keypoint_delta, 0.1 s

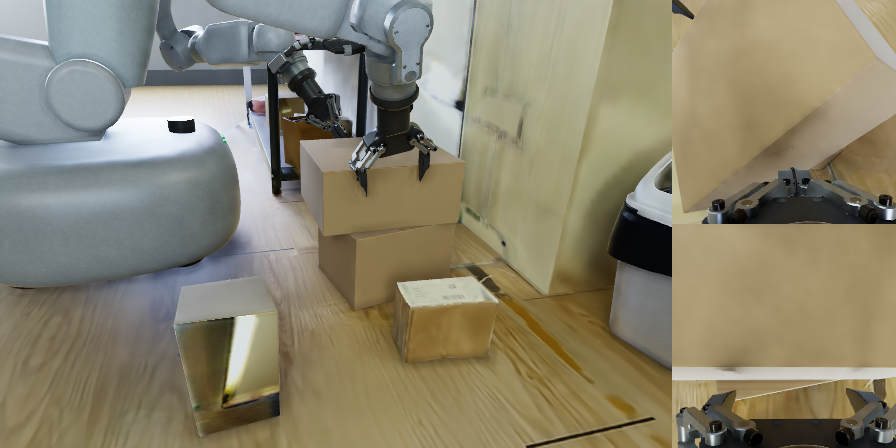R 100 267 750, 10 92 38, 95 -20 24, 97. L 31 262 1002, 58 71 -40, -72 68 15, 0. Camera 507, 0 41 91, 100 -1 0

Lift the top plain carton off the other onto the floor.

R494509521499499501499501502 L505507480499499499499499499
